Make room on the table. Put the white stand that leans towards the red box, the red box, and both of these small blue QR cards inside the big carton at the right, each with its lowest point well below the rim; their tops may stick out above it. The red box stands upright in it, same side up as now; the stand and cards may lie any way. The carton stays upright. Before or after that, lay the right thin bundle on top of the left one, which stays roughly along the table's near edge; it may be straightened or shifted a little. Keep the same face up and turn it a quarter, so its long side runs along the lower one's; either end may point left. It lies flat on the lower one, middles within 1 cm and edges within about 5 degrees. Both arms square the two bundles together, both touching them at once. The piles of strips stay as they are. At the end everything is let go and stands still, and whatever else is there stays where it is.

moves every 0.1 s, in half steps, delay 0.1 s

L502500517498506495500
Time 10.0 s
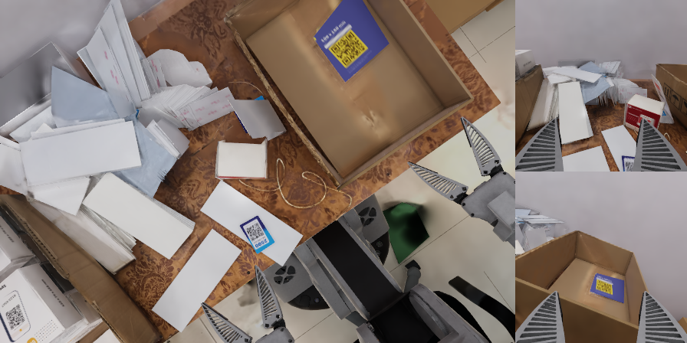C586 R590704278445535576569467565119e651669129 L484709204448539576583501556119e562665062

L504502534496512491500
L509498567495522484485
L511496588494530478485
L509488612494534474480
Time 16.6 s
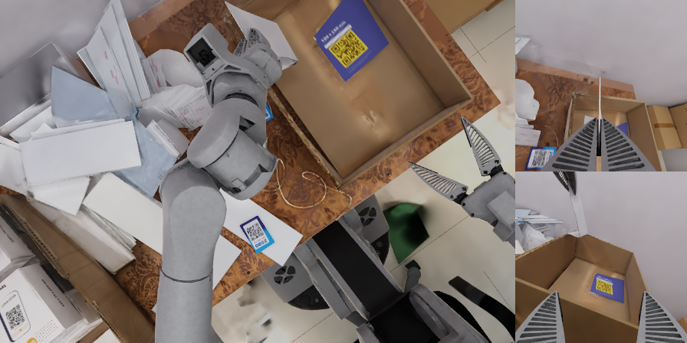C586 R590704278445535576569467565119e651669129 L498677323508572569576451542002e480626183

L560610544e533526539
L541604534
L539620524
L541624518498498499498
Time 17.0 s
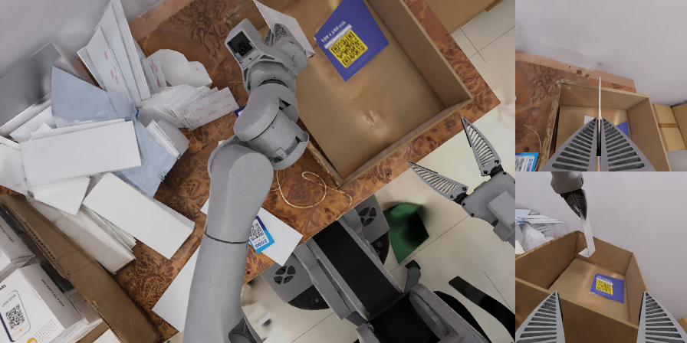C586 R590704278445535576569467565119e651669129 L509697332508572569576451542002e487632190

L532606513
L526590510
L513566505
L506552501
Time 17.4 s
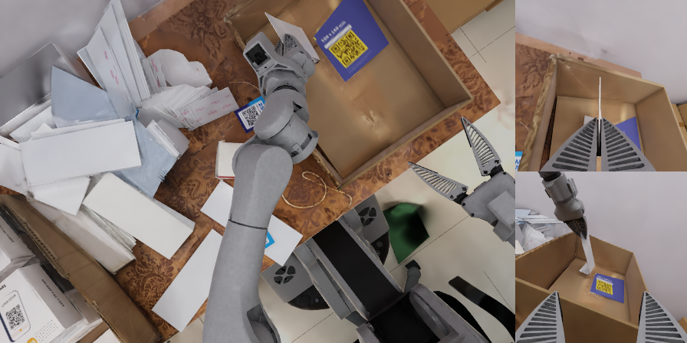C586 R590704278445535576569467565119e651669129 L515716334508572569576451543002e492640194

L500530500500500500540
L501514498500500500540
L500506500500500500531
L498504499499500502509
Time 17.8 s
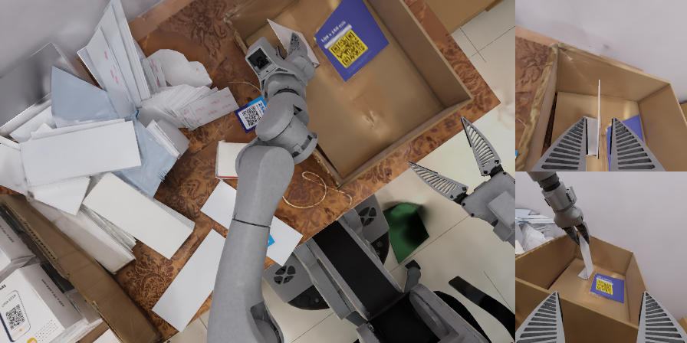C586 R590704278445535576569467565119e651669129 L515721334508572569576450543039e493642194

L498504499
hold
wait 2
R490496501496492498500 L498486483
R478492502494484499500 L497470469
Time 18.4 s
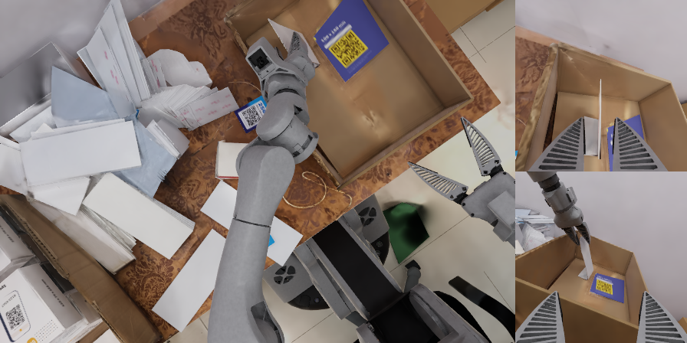C586 R590704278444536575568467566119e652672131 L515721334508573568576451543044e492642193

R458478506489472499500e546614596 L492444443
R444470510486464497500e550654659 L488428423
R427458512487456495500 L466442399496510507509
R419452515486452497500 L447462384493520512509
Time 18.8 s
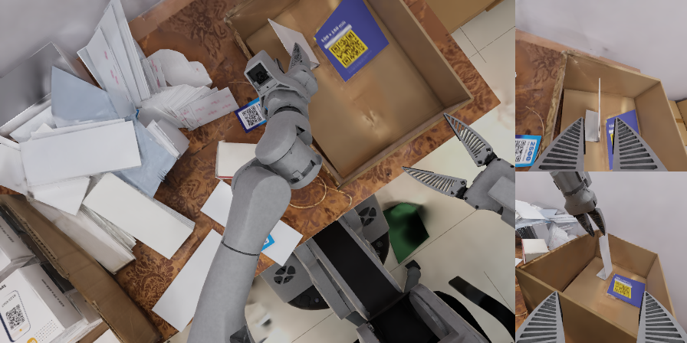C586 R583703278431545557551474582119e658691154 L514709322508573568577452542046e483641183

R417452518485450494500 L430476377489524517514
R418456521484452491500e529504801 L423482378487526520510
R414460524484454487500e516454778 L419488378485524519514e464438421
R418468526485456482500 L419490381486520517510e472440423
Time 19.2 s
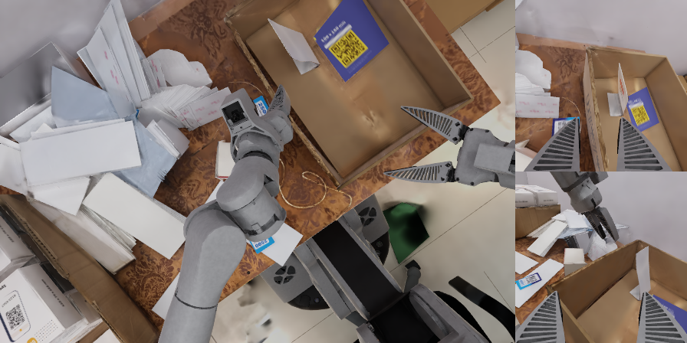C586 R565697278419554522517487598119e662704209 L502706298511580559588465531062e472634167

R404474521483462477500 L415490385486514517513
R392476523483466473500 L418498384484512516509
R393484524490482467495e472298701 L416506383481508517512
R434480530502500476495e512314641 L447504430488502509508
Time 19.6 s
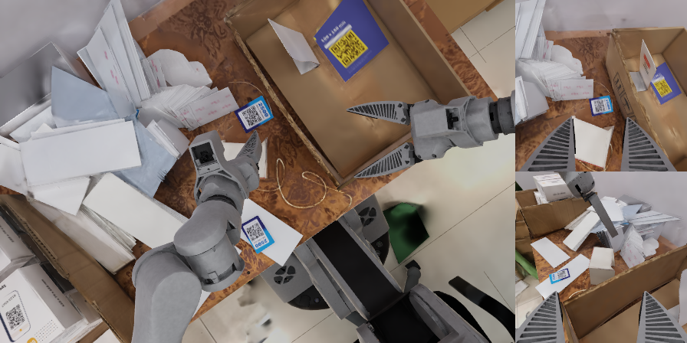C586 R545696277427568490488501599118e654688249 L485706274506587549595479525077e468626154

R418506521502508462500e467278644 L449504431488502509505
R397534514500518450500e403258640 L436512408484504512508e499464456
R378542522506528439500e340242626 L420514392482502515507e499460447
R371558527510534437500e296276593 L423498412487502516509
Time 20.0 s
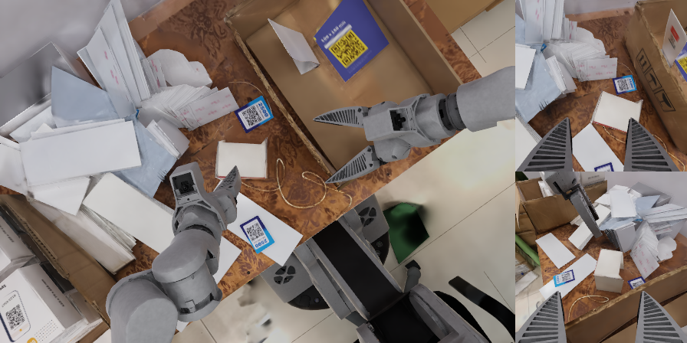C586 R530700272436575484483506598114e647669266 L473709257500592539596489525087e467621146

R366570532517536436500e266304557 L433500422488502514506
R372584535522534444500e275346523 L453504440491502509506
R374592534525528454500e294386492 L466504454493500505500
R389578533525520471500e340424476 L484502475e503474490
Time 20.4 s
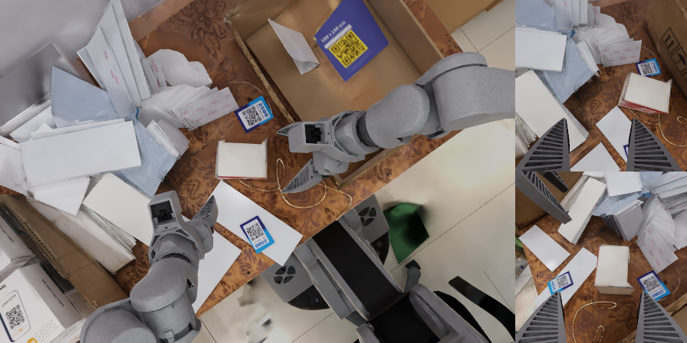C586 R511715269455588489496511599114e623652274 L461710243493595532597499524095e468617139

R402544512518510492500e396466470 L493500492e505470496
R434526491506502501500 L495476513
R459524487 L497484510
R481516494 L501496503
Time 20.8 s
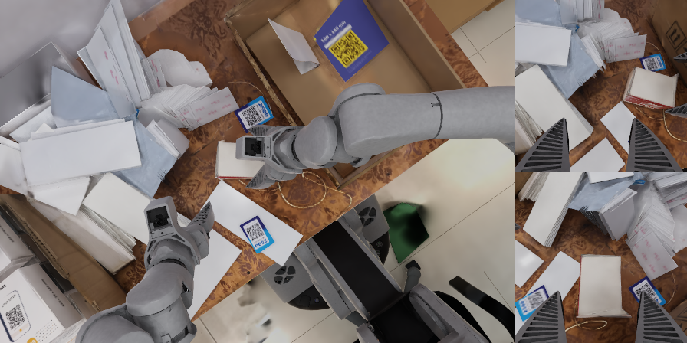C586 R495725271462593501503501600114e602644270 L460710241492595530597500524096e468614138

R494510494e494490499
R500504500e497488501 Le503490499
R496492500 Le502490501
R496496498 L497490505
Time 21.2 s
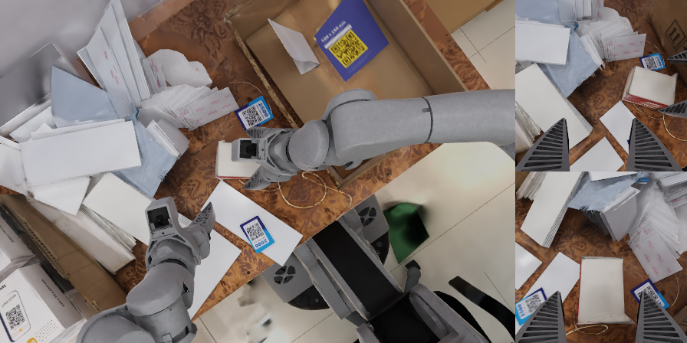C586 R494727271462593501503500600114e601644269 L460710241493595530597500525096e468614138

R496496498
L502504496
L502504496
hold
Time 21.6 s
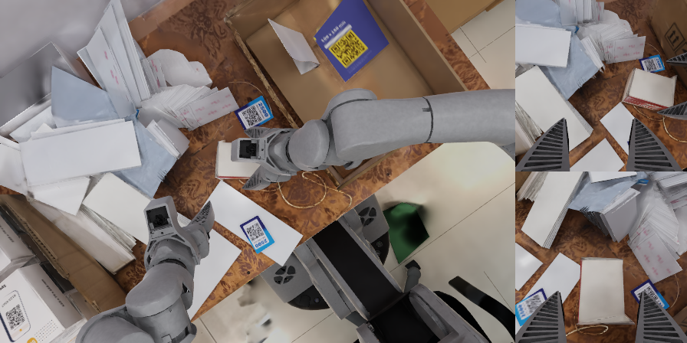C586 R494727271462593501503501600114e601644269 L460710241492595531597500524096e468613138

hold
hold
hold
R490512501501502498495
R480526503501504498495
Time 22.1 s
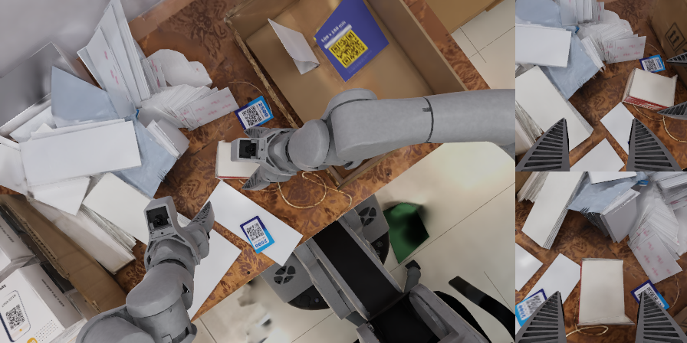C586 R493727271462593501504501600113e600644269 L460710241492595531597500525096e468613138

R476544503500502500490
R476556503500500500493e477510483
R481550501499500497492e480506487
R479530505
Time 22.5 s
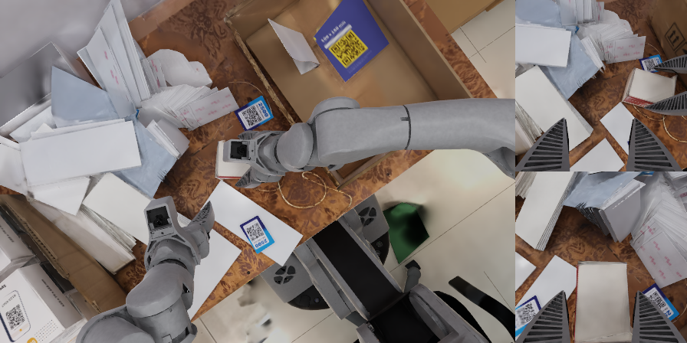C586 R489735271463593501505501600100e597646266 L460710241492595531597500525096e468613138

R489516503502500501486
R499510502502500501489
R503506504500500500466
R504506502501500498471
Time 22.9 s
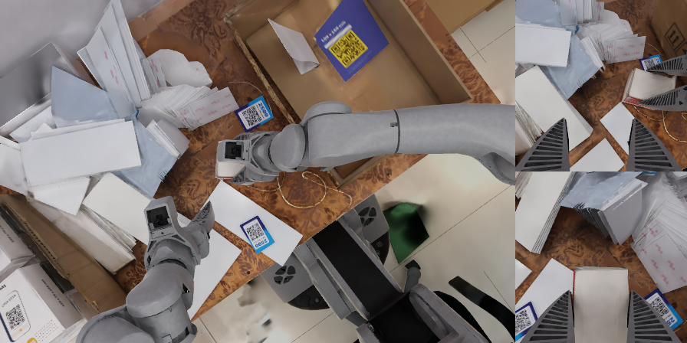C586 R487737271462593501505501600081e594646265 L460710241492595531597500525096e468613138

R503498504501500498478
R505492503501500498478e502482505
R505470503501500498478e502468508
R498444504
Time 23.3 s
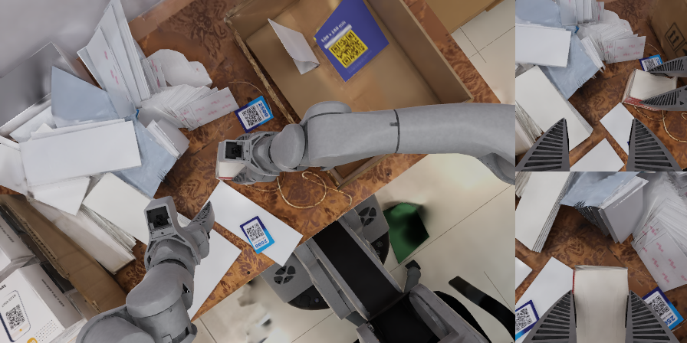C586 R488737271463593500505501600078e594645265 L460710241492595531597500525096e468613138

R496458507
R497482505
R499496502
R500496500
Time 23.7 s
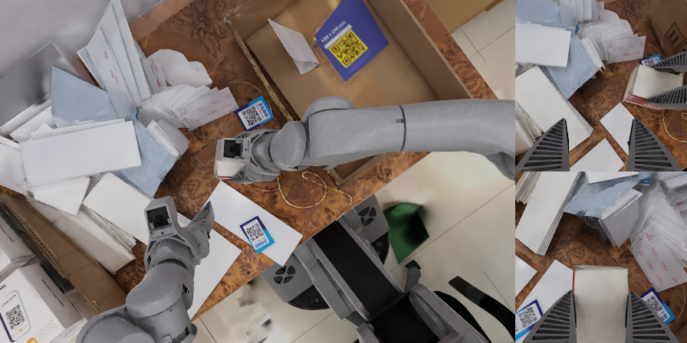C586 R487731271463593501505501600078e594641266 L460710241492595531597500525096e468613138

R500496500
R499496502
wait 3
R503478499
R505458498
R510422499502496501490
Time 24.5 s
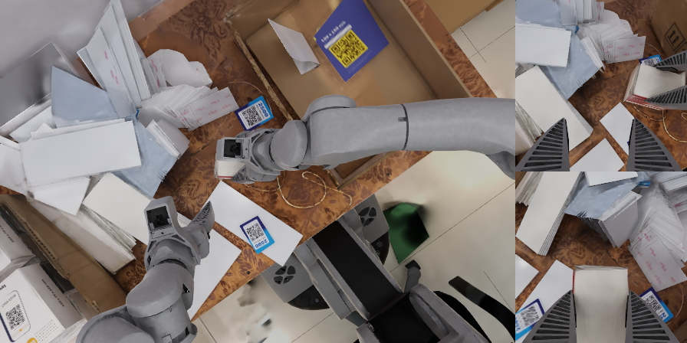C586 R488728271463593501505501600078e594639266 L460710241492595531597500525096e468613138

R514396499502494501490
R515374501502494501490
R518366501500494500490
R535370508500492500490e529404509
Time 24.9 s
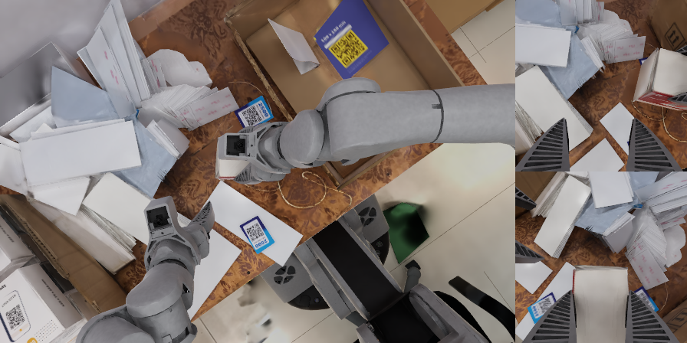C586 R491707270463593499501501600078e597628268 L460710241492595531597500525096e468613138

R551378519502492501490e548404513
R580404541504492502490
R603434554502490501490
R620472564500490500490
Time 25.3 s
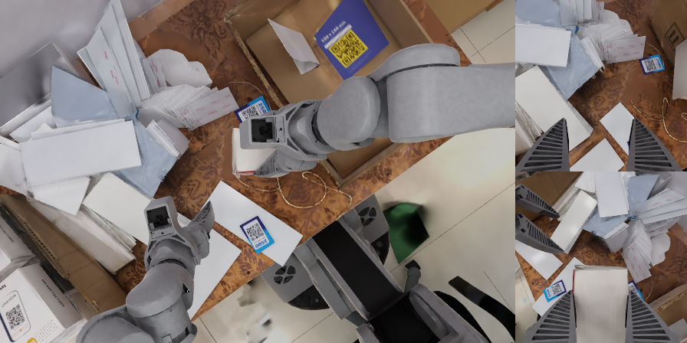C586 R503686274463593497494501600078e607613271 L460710241492595531597500525096e468613138

R623492563500492500490
R625508564500492500490e631490515
R621508562499492502490e631490503
R614502562501492503490
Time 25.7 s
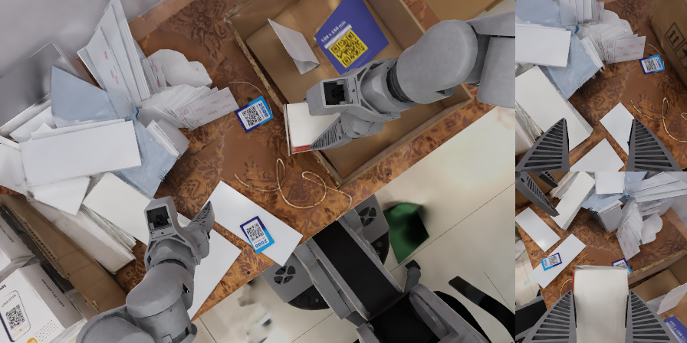C586 R528686286464593494486501599078e631612275 L460710241492595531597500525096e468613138

R615508561501492503490
R612530554501492503490
R607544550500492504490
R597562539498492504490
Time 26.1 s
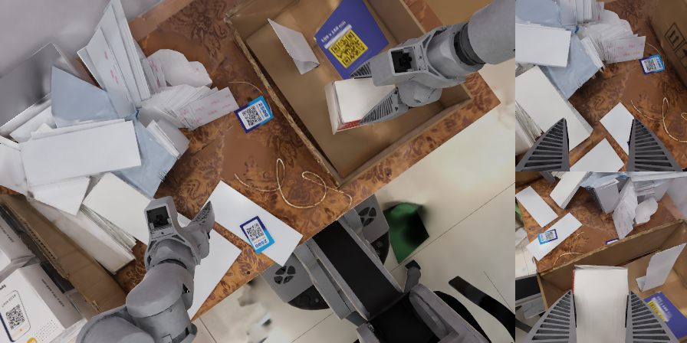C586 R551691298464593493480500598078e653615273 L460710241492595531597500525096e468613138

R588576535499494502490
R579592527
R573602522497496501490e550566475
R568606517e543564476
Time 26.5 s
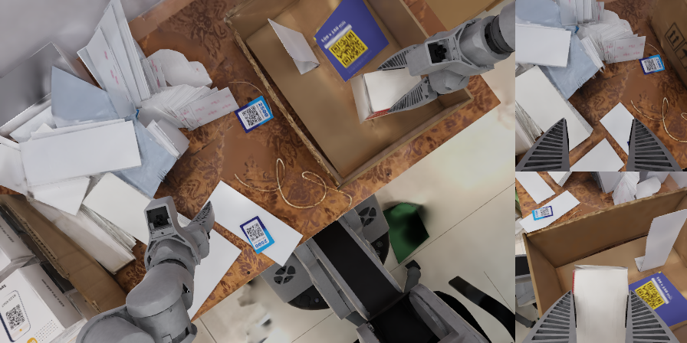C586 R568706306464593492476499597078e667624268 L460710241492595531597500525096e468613138

R567610514496498500490
R556596510
R543580510498498499490
R523562504
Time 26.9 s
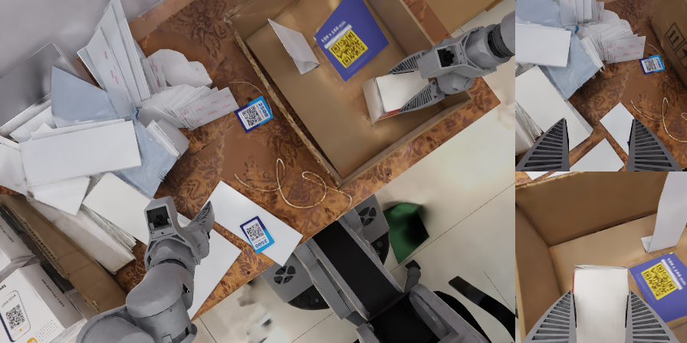C586 R579724309464593490475501597078e673634264 L460710241492595531597500525096e468613138

R512552500
R505532496500498500526
R503516495500498500526
R502508496500500500521
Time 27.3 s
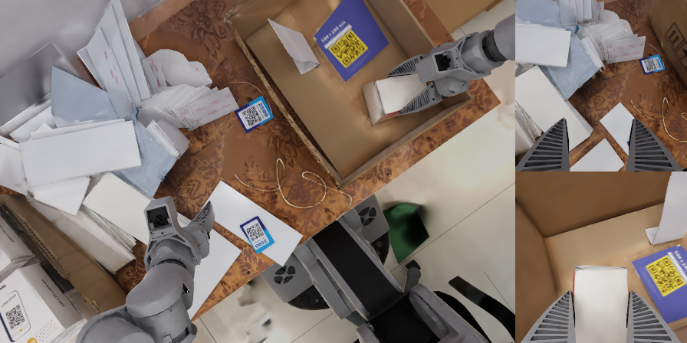C586 R581731310463593490474501597091e674636264 L460710241492595531597500525096e468613138

R504508497
R505508496
R505508496
R501504498
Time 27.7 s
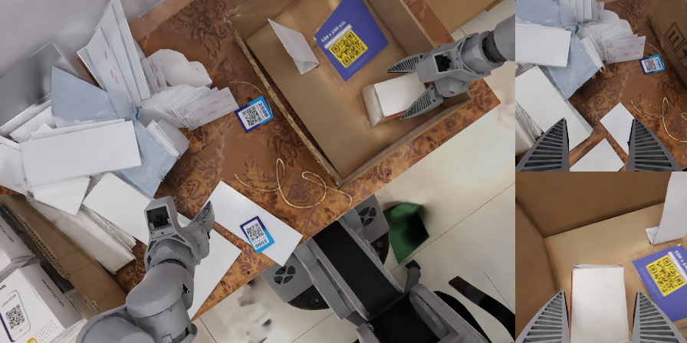C586 R582732310463593490474501597102e674636264 L460710241492595531597500525096e468613138

hold
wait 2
R506480501 L506510515504500502500
R512460502 L513520530
R500422504499498502500 L526540553509498505500
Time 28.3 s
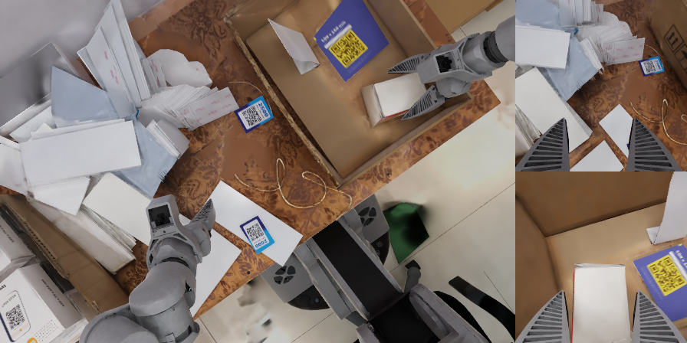C586 R582730309464593489474501596102e674636263 L461710243492594532597500525096e468614139

R482394504500498504500 L535554569513496505500
R469392506501498507493 L545566580514496503500
R467402502501498507493 L548572588513496505500
R470424500500498504494 L553576591515496506500
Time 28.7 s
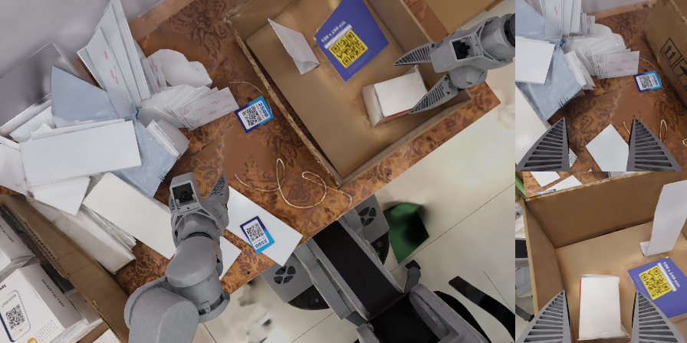C586 R579713309462592488472501596097e674632264 L467720258488590541596501528096e468620146

R477442501498498504500 L556576593516496504500
R488468500 L557576591516496504500
R495484502 L555576592515496506500
R496490500 L556576590514498503500
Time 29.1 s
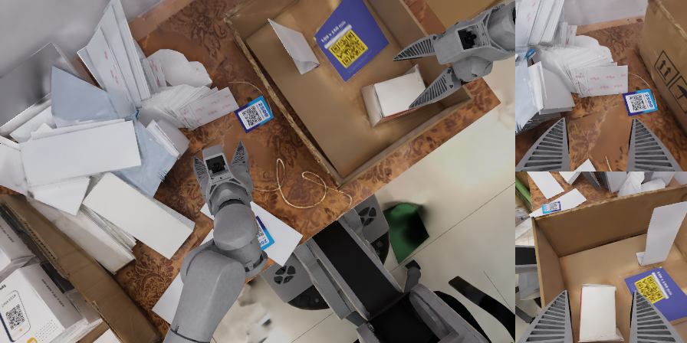C586 R576705309460591487470501596093e672629265 L476733277482584551595501531096e469631159

R496492500 L555572587514498503500
R497492501 L552568581514496503500
R497494501e501482498 L551566578514498503500
R497496501e502478496 L542560569513500505500
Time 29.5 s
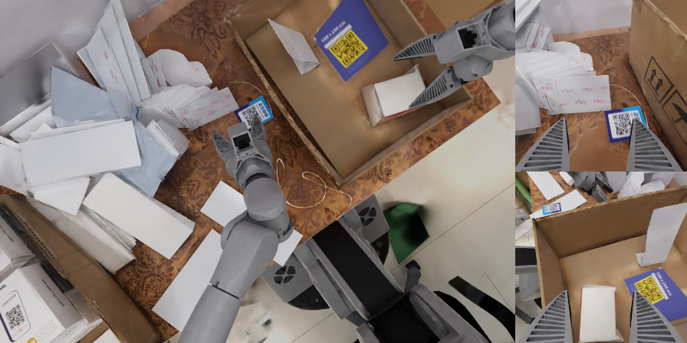C586 R576704308460591486471502596093e672629265 L485746295478577559594501534096e476643173

R495486509 L537556561511500504500
L528544545508500502500
R503504499 L523532533506500501500
R504506497 L512518516
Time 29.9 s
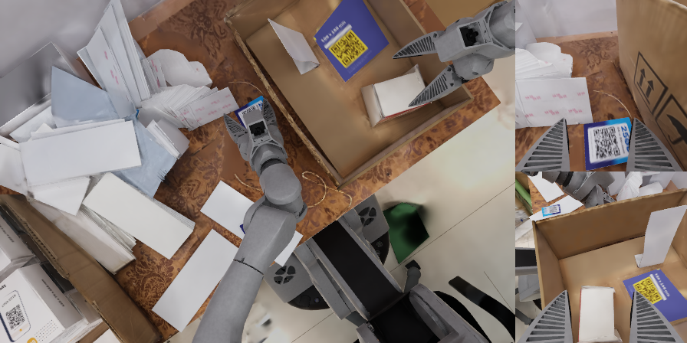C586 R575703309459590487471501596093e672627265 L490755306476572565594501534096e483651182

R501504498 L507510504
hold
hold
hold
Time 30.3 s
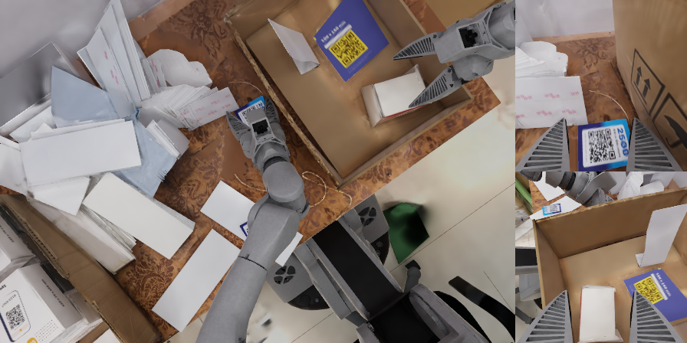C586 R576703309460591487470501596093e672626265 L491756307476572565594500535096e485653183

hold
hold
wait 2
L503502504
L503506506
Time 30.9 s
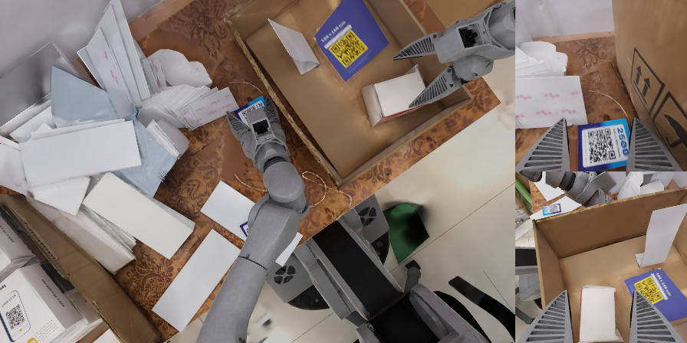C586 R576703309460591487471501596093e672626265 L491757307476571566594501534096e485653183

L503508506
L504508505
L504508505
L504508505
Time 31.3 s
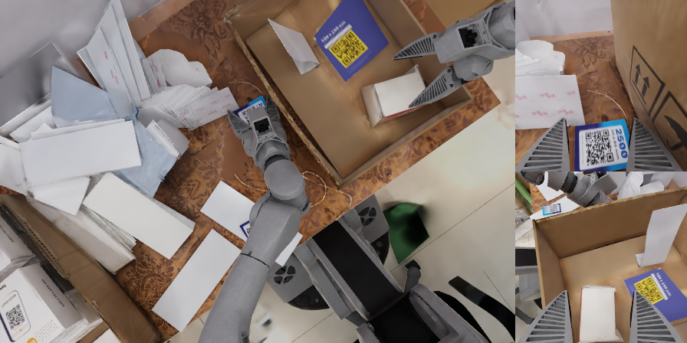C586 R576703309460591487471501596093e672626265 L492758308476571566594501534096e486654184

L503506504
L504506502
L502506501
L500506500
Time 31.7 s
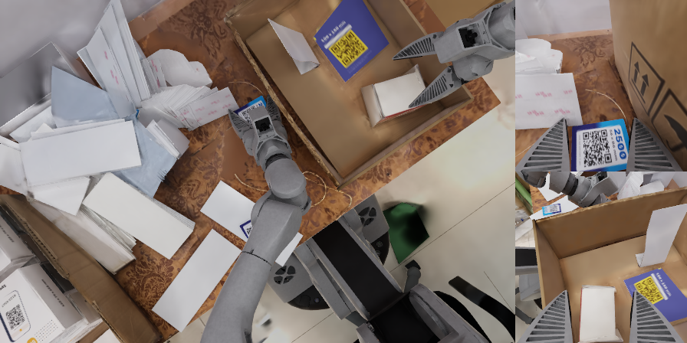C586 R576703309460591487471501596093e672626265 L493759309476571566594501534096e487655185

hold
L500504500
hold
hold
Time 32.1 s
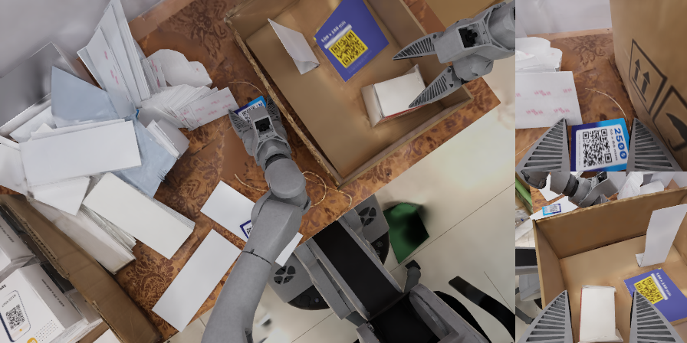C586 R576703309460591487471501596093e672626265 L492760309476571566594501534096e488655185

L500502500
L500504500
L500504500
L500500500
hold
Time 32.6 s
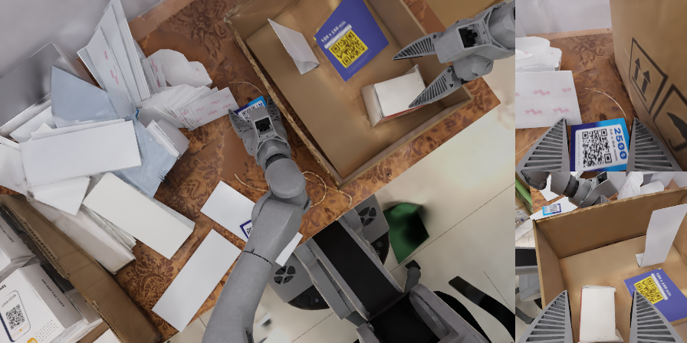C586 R576703309460591486471501596093e672626265 L493761309476571566594501534096e488656185

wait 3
L500498500
L500498500500500500472
L500498500500500500472
L504498500500500500486
L501500498500500500492
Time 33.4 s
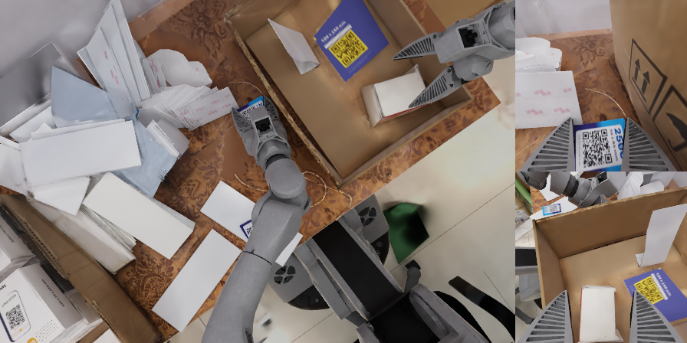C586 R576703309460591486471501596093e672626265 L492760309475571566594501534077e488655185

L499496497500500500492
L496492498500500500492
L490472492
L486452488
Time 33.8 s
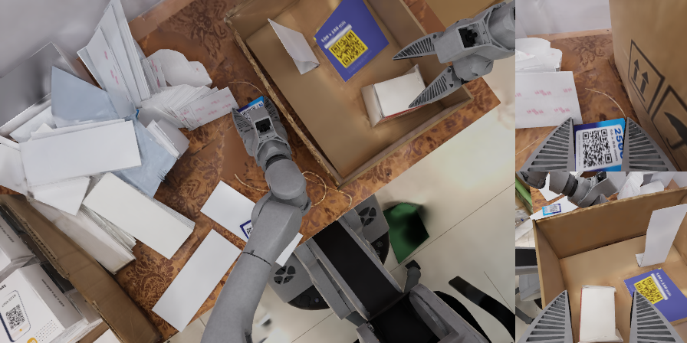C586 R576703309460591486471501596093e672626265 L493759308476571566594500534077e487655185

L487464491
L490484497
L496498498
hold
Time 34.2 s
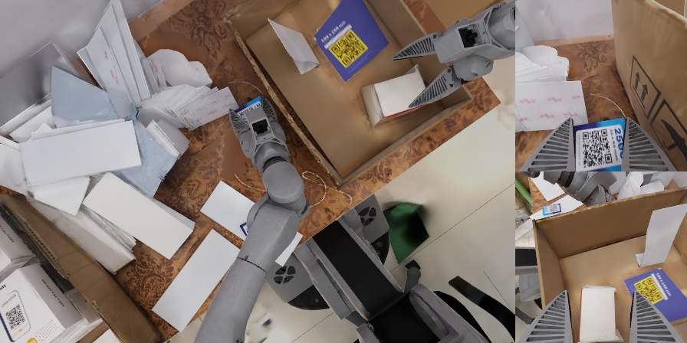C586 R576703309460591487471501596093e672626265 L491754307476571566594500534077e484652182

hold
L496480491498502499507
L495462484
L486428472497504501500
L485408460497506501500
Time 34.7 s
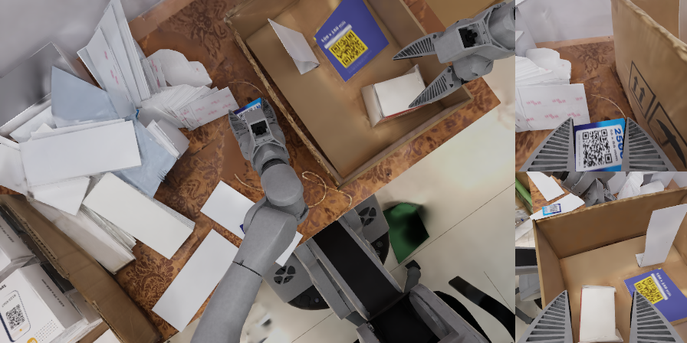C586 R576703309460591486471501596093e672626265 L491749304477572565594500533077e481648179

L478384454497508501500
L476378448497508501500
L484374455496508503500e468436442
L497376460495508502500e479438454
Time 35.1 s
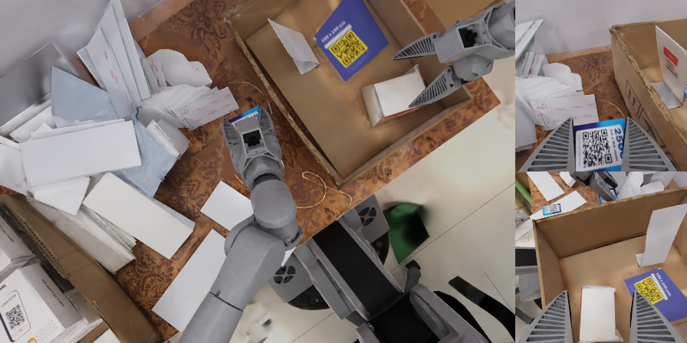C586 R576703309460591486471501596093e672626265 L489727295481574564596500527077e473636169

L535402478491508500500
L562416500491508500500
L598442529491510500500
L614462546493508501500
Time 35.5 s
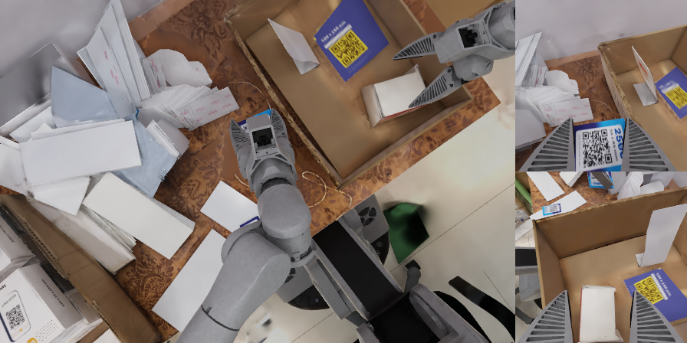C586 R576703309460591486471501596093e672626265 L498709291486579560597501523077e473625169

L626480553491508500500e565446602
L629486557492508498500e579436601
L619492565496510500500
L617514562494514499500
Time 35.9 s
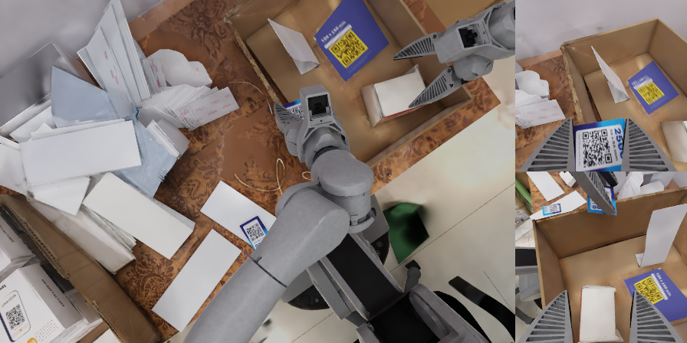C586 R576703309460591486471501596093e672626265 L521708301489583554598501518077e485617187

L599560548492518498500
L582588538494520499500
L556612526494522499500e554532543
L541620520496524500500e547542535
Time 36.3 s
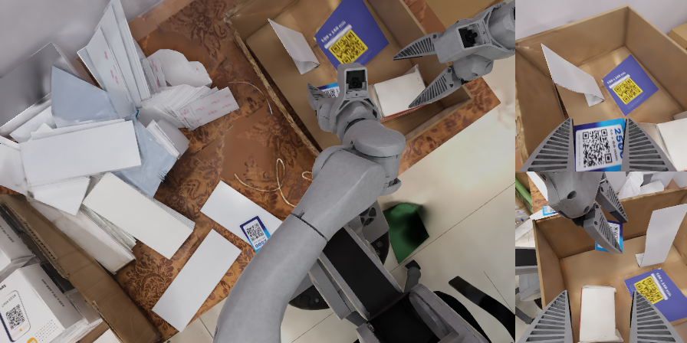C586 R576703309460591486471501596093e672626265 L538720310497585552600501505077e499620200

L523612520497522501500
L525618513496520498500
L520600509496514498500
L518582505496512500500
